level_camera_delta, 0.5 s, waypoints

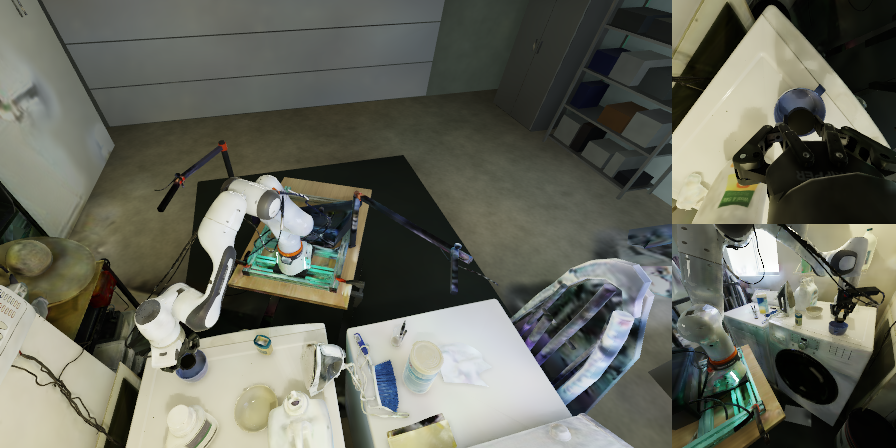R -516 1121 450, -2 100 2, 58 0 82, 49. Camera 1206, 0 71 71, 100 0 0

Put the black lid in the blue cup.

R502548506498498497460
